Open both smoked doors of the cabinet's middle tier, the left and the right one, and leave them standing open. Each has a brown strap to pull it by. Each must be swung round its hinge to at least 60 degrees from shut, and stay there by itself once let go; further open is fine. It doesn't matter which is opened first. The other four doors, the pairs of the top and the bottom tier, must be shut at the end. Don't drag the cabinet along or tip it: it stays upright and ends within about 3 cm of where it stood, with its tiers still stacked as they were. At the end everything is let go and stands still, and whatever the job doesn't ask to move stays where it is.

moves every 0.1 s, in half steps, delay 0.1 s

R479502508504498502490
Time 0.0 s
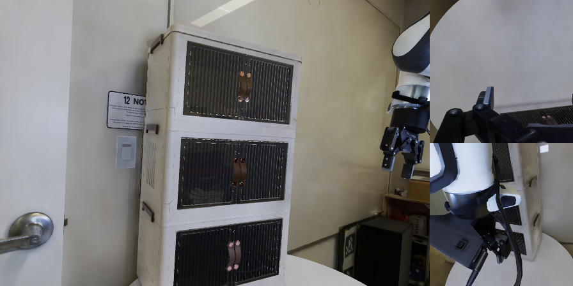C502 R610526413481598495413481454087e644413309

R456502517508496502490
R430504528515496505482
R408506534518494506491
R401510537519494508492
R427510525513496506500
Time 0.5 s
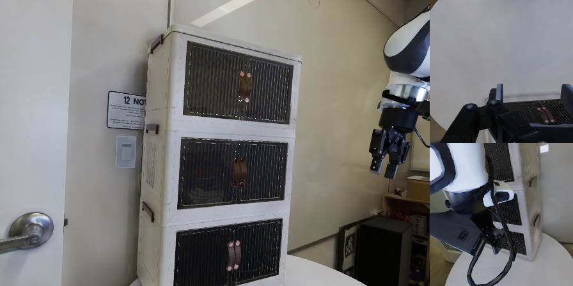C502 R601526416480598501415483450068e642413310

R428510527513496506500
R426506533516498507500
R412504539519496508500
R429504529513496506500
R425504531513496506500
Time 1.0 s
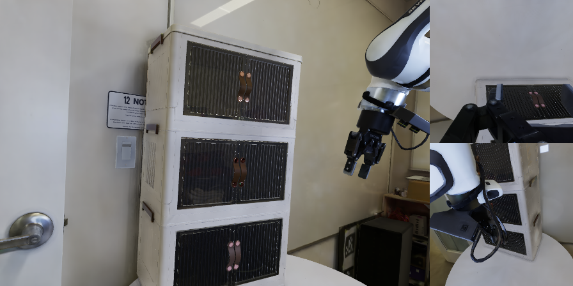C502 R588528421477597510417486446068e638413314

R422504538514496508500
R410504545517494509500
R430504535513494506500
R426506535515494505500
R422506540516492504500
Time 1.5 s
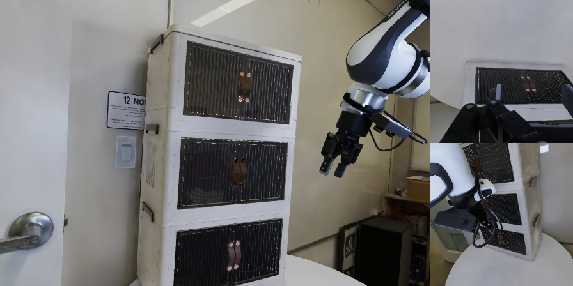C502 R575529426473595517419488443068e633414318

R409504543519492508500
R427504534513494506500
R424506536515494505500
R422506540515492505500
R410504545519492508500
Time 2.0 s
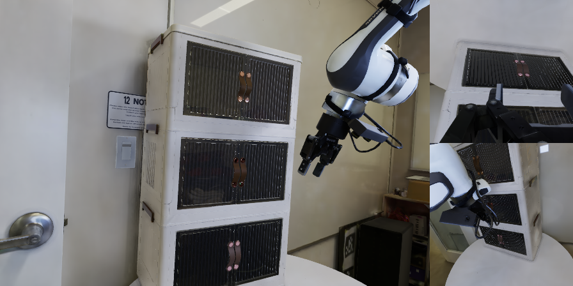C502 R562529431470592525421491439068e627416323

R428504536515494505500
R424506536515494505500
R419506540518492506500
R414504543519492508500
R428504536515494505500
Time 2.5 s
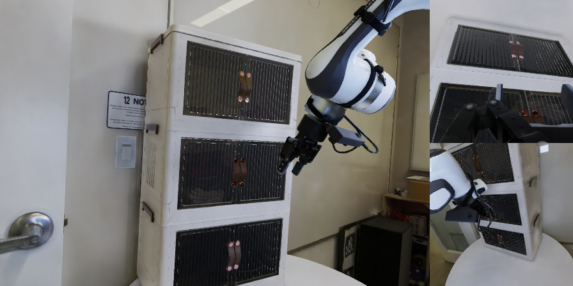C502 R548530436466588532424494435068e620418328

R435506535512494504500
R442504532512496504500
R446502530512496504500
R451502527511496503500
R458502523509496504500
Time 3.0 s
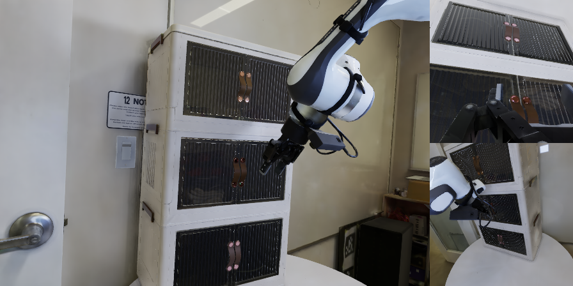C502 R538531440463585537426497433068e614422332

R463500520508496502500
R469500519507496503500
R471498518507496503500
R473498517507496503500
R473498517507498503500
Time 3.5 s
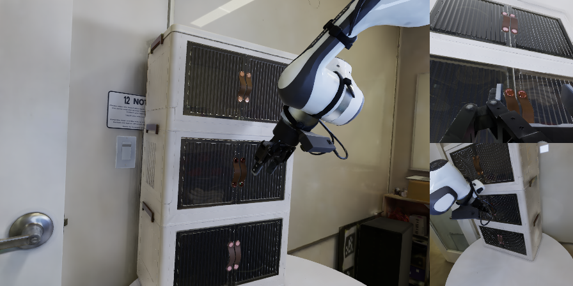C502 R533531442462584540427499432068e611423335

R478500513507498503500
R484500512
R489500509
R492498510
R493498509
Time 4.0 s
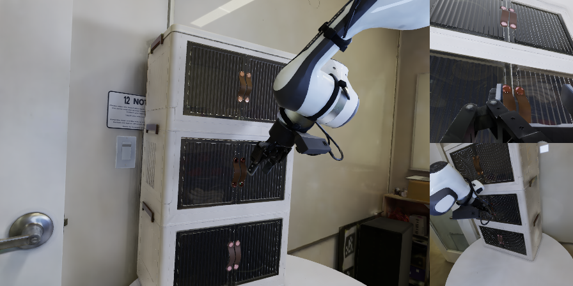C502 R530531443461582541427500432068e609424336

R495498508
R496500505
R499500503
hold
hold
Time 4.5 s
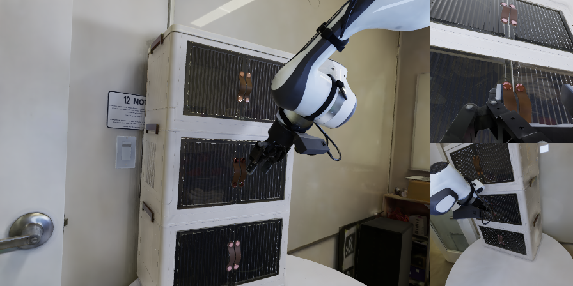C502 R530531444460582542427500431068e609425337

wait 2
R489506513
R480512529
R471518541
R467522546
R467524543
R474520534
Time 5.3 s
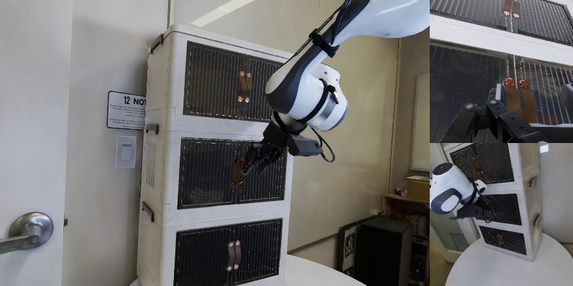C502 R526533449460581543427500431068e606428339

R479516527
R483512522496498498500
R485510518
R487508517
R492508514
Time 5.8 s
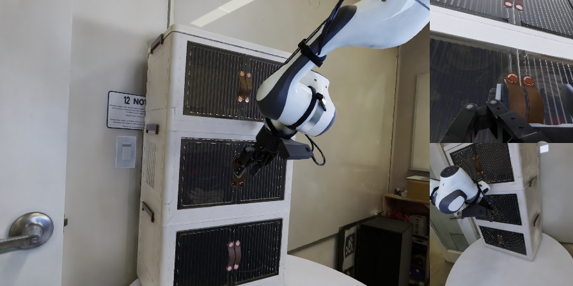C502 R523535454460581543427500431068e603432343

R492508514
R492508514
R493508511
R497506507
R499504505
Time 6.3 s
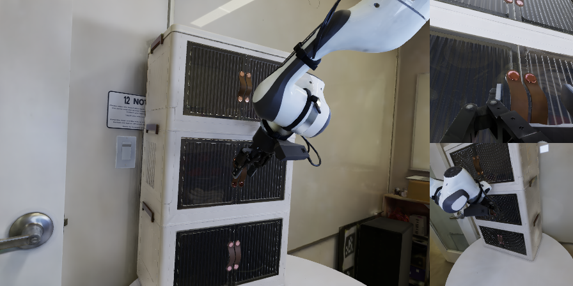C502 R521536456459581543428500431068e601434345

R501502506
R501502506
R501502506
R501502506
R500500507
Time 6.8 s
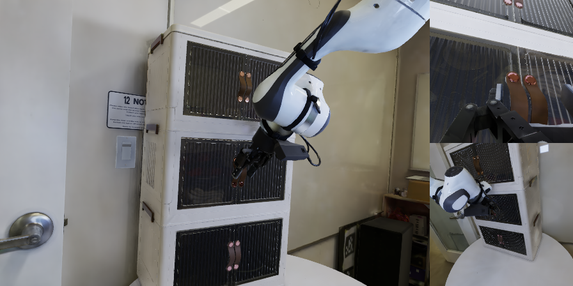C502 R521536456460582541428500430068e601434345

R500500507
R500500507
R489500502500498500494
R481498495500498500494
R470498490500496500489
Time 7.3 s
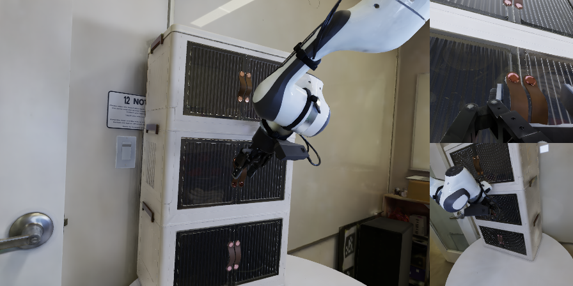C502 R521537455460582541428500430064e601434345

R462496483500494500494
R457494479500494500489
R451492473500492500494
R449492465500492500495
R445492456501492502500
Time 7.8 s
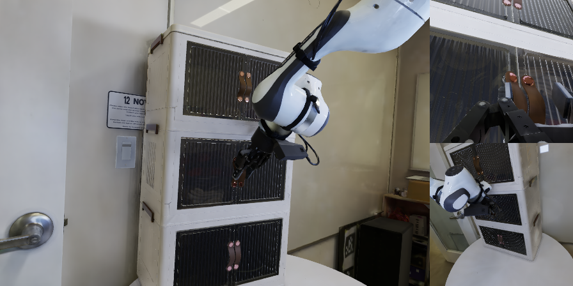C502 R520537455460582540430501429050e601434345

R455492448499494503493
R463490443499494503493
R479492431499494503494
R490492417498494501500
R509492403497496502500
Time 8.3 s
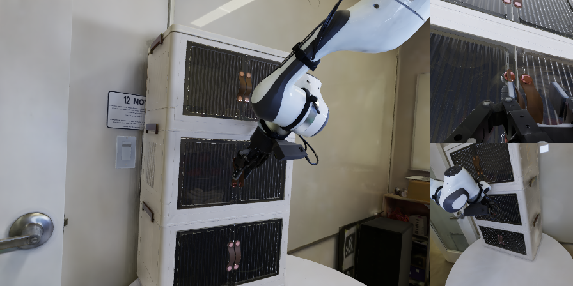C502 R519536455460582541430502429043e601433345

R526492391497496502500
R542492388495496503500
R556492392495498503500
R563492406494500501500
R568492419496502500500
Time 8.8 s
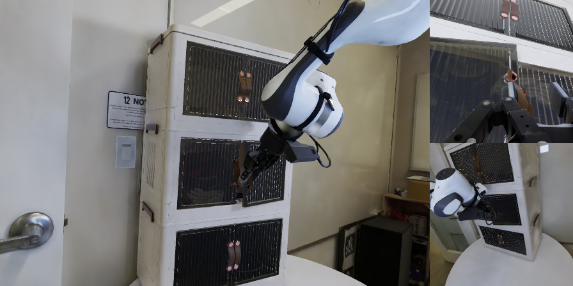C502 R526536447460581542429501430043e606429341

R563490434497502499527
R559490443498502501527
R547466439500500500525
R542442438502500499515
R526410431502498499492
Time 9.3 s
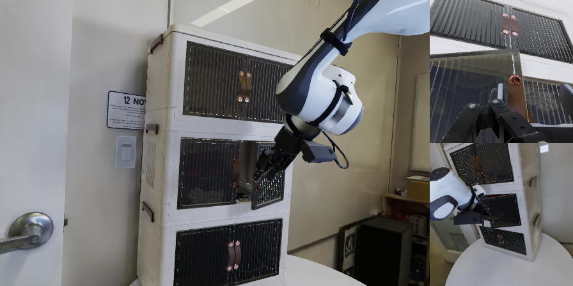C502 R534535441460582541428499431067e612424336

R514390422500496500486
R474386415497490499476
R443388413496484500486
R428426443496486500488
R425462475496490500500
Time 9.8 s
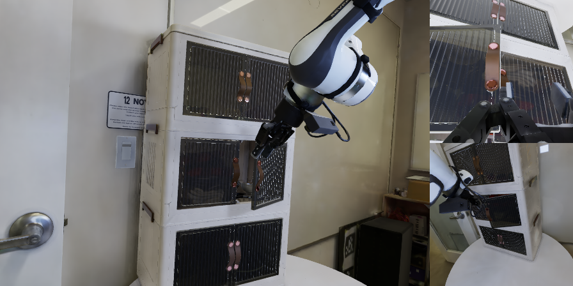C502 R528516433457581540432501426046e618418327

R437490524
R448508557496502498500
R463514559
R462516569498504497500
R460512573498504497500
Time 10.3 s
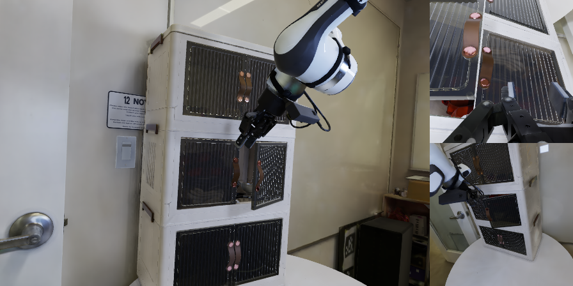C502 R518512437456581538435500424044e614420329

R465506558
R482504560496506498500
R501504560497508499500
R530504557497512499500
R551504553497514499500
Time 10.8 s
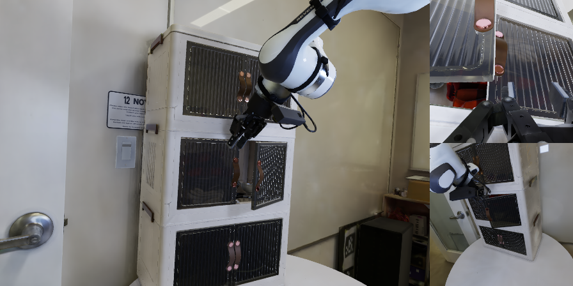C502 R514513449457581540433500426044e608425336

R572504527496514498500
R585502502496512498500
R576502482497510499500
R584500461497508499500
R593496449498510501500
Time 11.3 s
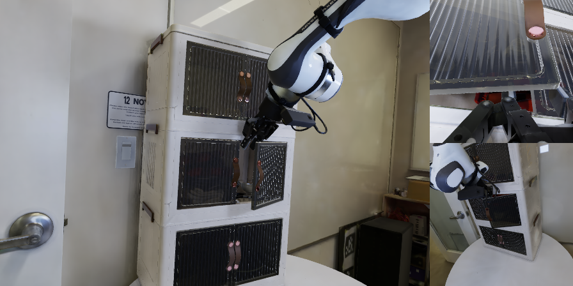C502 R526514457461582543427501431044e610425338

R594494446498508501500
R602494448498510501500
R608494451498512501500
R598494457499510503500
R599496463499512503500
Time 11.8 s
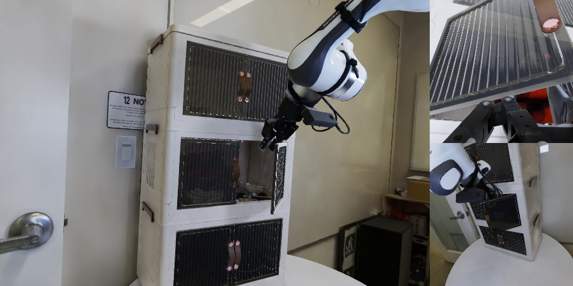C502 R541514454464582544423501436044e617421333

R600496468501512502500
R590498471501512502500
R581498475501510502500
R559498474501506502500
R541498475
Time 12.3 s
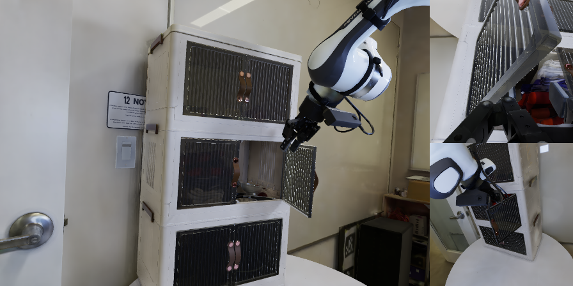C502 R556514454468582546418500442044e622418329

R508506474500502504500
R481514472499504505500
R452528471496504509500
R428540473493506511500
R424544478493508511500
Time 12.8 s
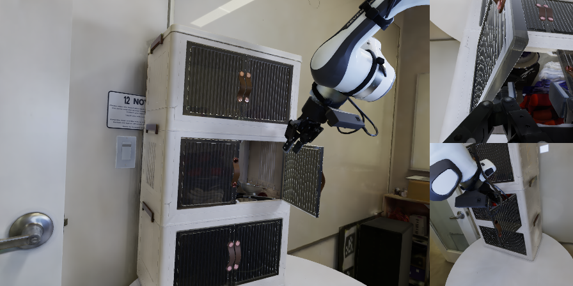C502 R555515452467583546418498443044e622418329

R417546487493508511500
R413546492494510513500
R420542495494510513500
R418542496494510513500
R414544496494510513500
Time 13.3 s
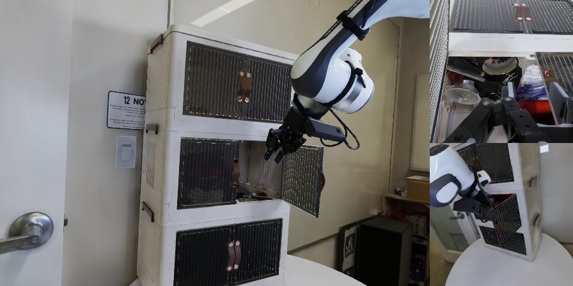C502 R541523449464583543416491446044e615422334

R421538496493510511500
R418540496493510511500
R422538498493510511500
R433530498495510510500
R447528513498508508500
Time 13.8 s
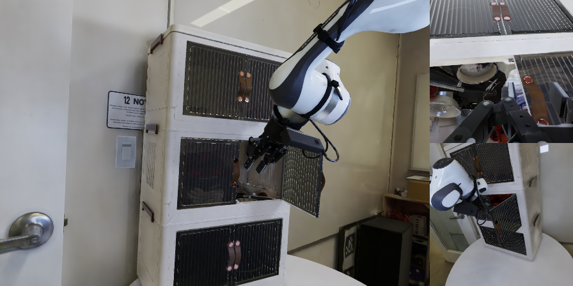C502 R527530448461583540415484449044e608427339

R460522522500508507500
R470518527500506504500
R476516526500506504500
R480512521500506504500
R484510519499504503500
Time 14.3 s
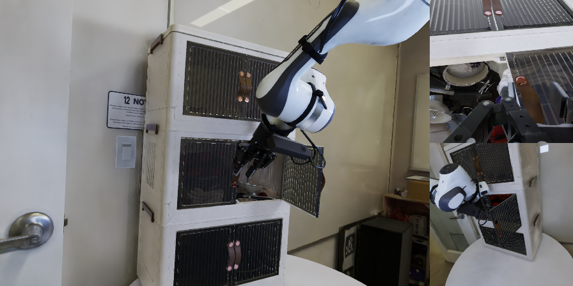C502 R520534452460582540415482451044e603431343

R486510515
R488508514
R492508510
R493508509
R492508507
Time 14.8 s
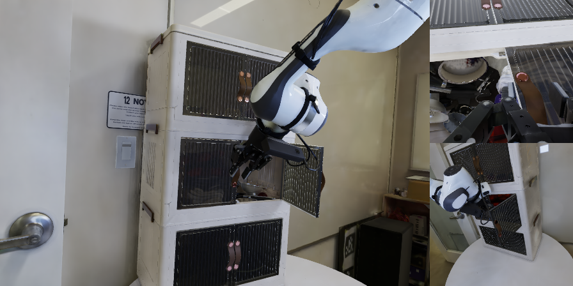C502 R518536455460582541415482451044e601434345

R495506503
R497504499
R501502497
R501502495
R501500495
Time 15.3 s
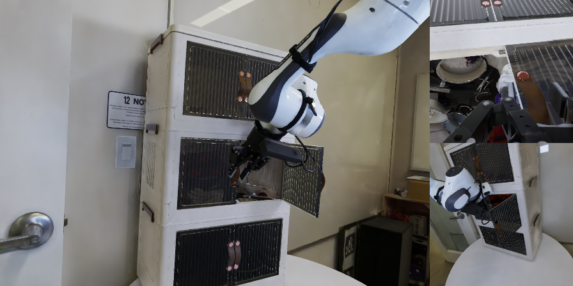C502 R517536456460582541414482451044e600435346

R501500495
R501500495
R500500496
R500498496
R500498496
R501498497
hold
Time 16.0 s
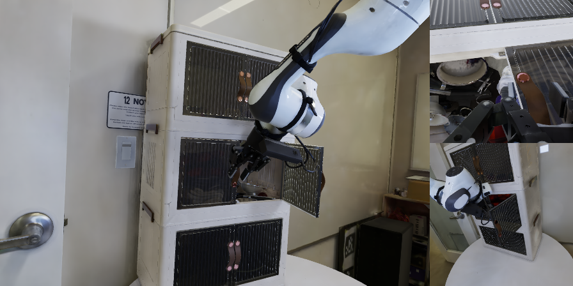C502 R517537456460582540414481452044e600435346

hold
hold
hold
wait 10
R502496496500500500484
R504492495500500500484
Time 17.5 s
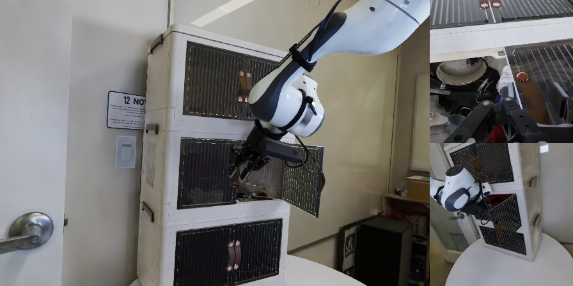C502 R517536456460582540414481453043e600435346

R504492495500500500466
R504494495500500500476
R502498496500500500480
R503500498500502500483
R503500498500502500483
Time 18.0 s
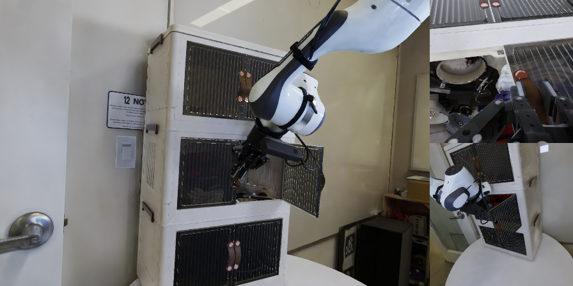C502 R517536456459582540414481452025e600435346

R503500498500502500483
hold
hold
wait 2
R507500489
R513500478
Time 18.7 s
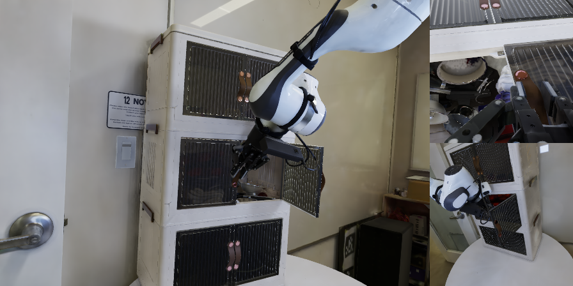C502 R517536455460582540414481452025e601434345

R521500457
R525500441
R526500423
R525498410
R521498410
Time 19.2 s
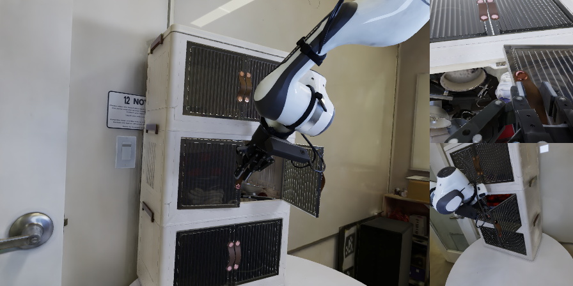C502 R520536448460582541414481453025e603431341

R516498414
R510498436
R505498455
R503494475501500502528
R503490486501500502528
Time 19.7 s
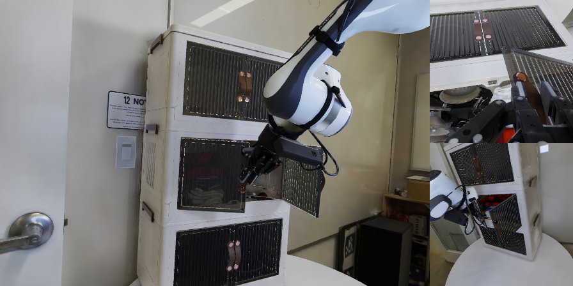C502 R522536435460582540414481453024e606426335

R509472483501492502528
R509450476503486501520
R528420481503488501510
R549398484503492501500
R561400501502498499492
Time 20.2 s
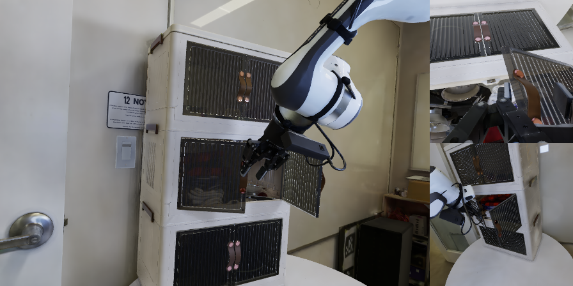C502 R525530432458582539415480452052e611422331

R565412515501502497492
R564428525501506497493
R556440531501508497500
R538462552501508497500
R521478574501508497500
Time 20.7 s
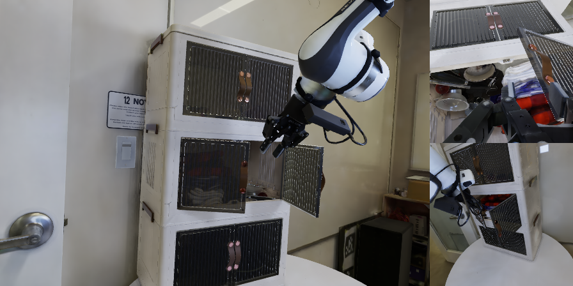C502 R537515435459582541413479455044e621417324

R491490590502506496500
R463496606
R454500593
R443506600
R440508606
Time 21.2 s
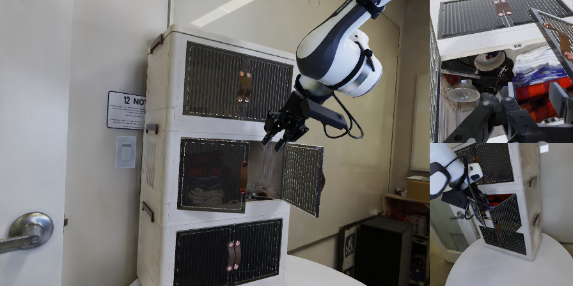C502 R539512445461581543411478459044e620418327

R449506594
R437506582502496496500
R428506567502494496500
R415506542502492496500
R406506522502488496500
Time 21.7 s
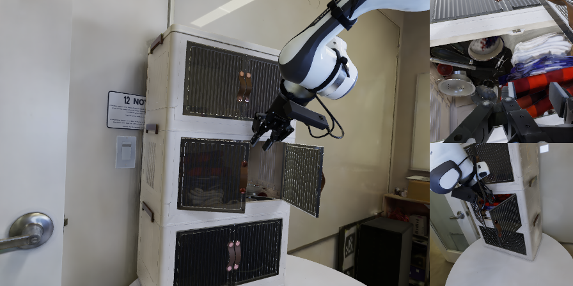C502 R531513454461582542412479458044e613423334

R412506485502486496500
R424506459502486496500
R444504454502488496500
R454502443502486496500
R461500432504486495500
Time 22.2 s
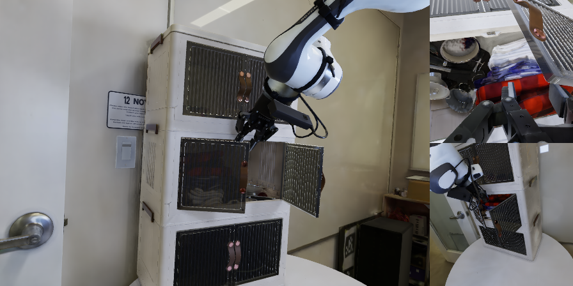C502 R519514448458582539415479453044e609424334

R466496427505486497500
R459494420505484497500
R453494418506484499500
R452494428506484499500
R446496434506484499500
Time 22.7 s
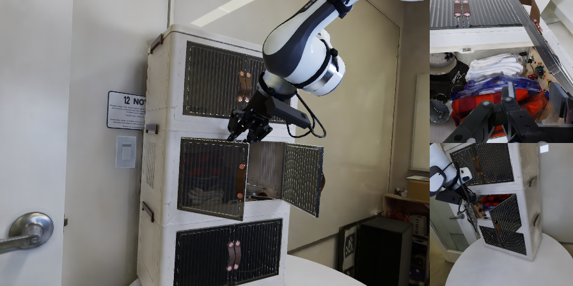C502 R512514434455583534419479446044e611422330

R442496439508484498500
R445496451508486498500
R448496461506488499500
R459494478507492500500
R469494491507494500500
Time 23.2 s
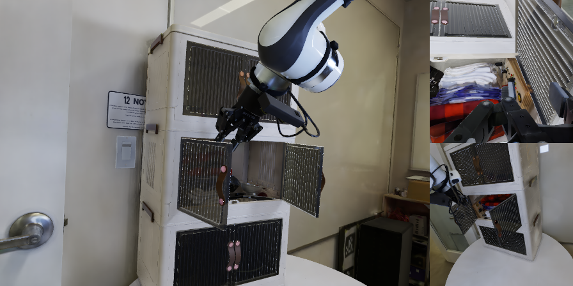C502 R503514421453583530424479439044e611421327

R489480502507496500500
R504468507506498499500
R526438505506498499518
R546416503506498499518
R554406496503498498540
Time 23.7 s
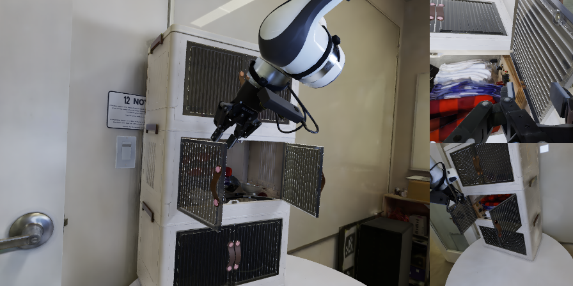C502 R503510420452582531424479438050e612420325

R554404489502498496532
R538432489502498496523
R522462494504498495514
R507488500504498495500
R500504507504498495500
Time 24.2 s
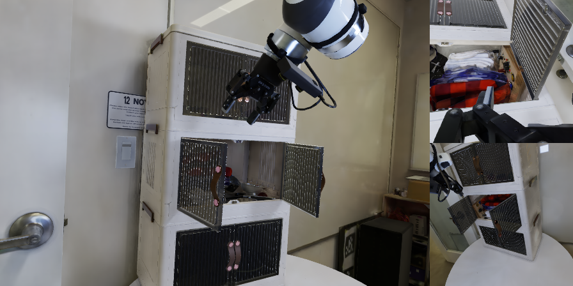C502 R511496418451581531425478438087e622416319

R496506509504498495500
R494502513504498495500
R492500514
R491498512
R490498511
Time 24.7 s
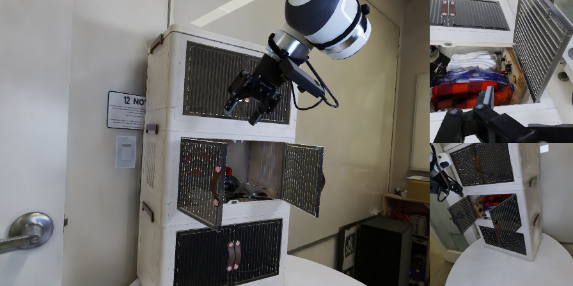C502 R512496418452582532425481437087e623415319

R489498509
R491498505
R495500503
hold
hold
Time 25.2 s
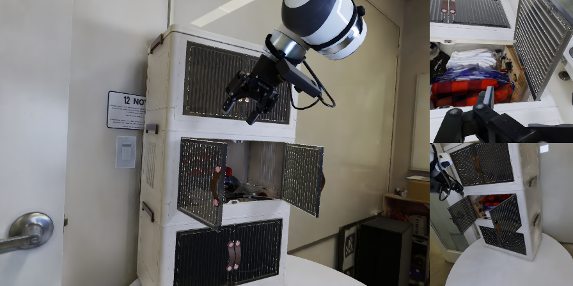C502 R511496419452582532425481437087e621416319

hold
hold
hold
hold
hold
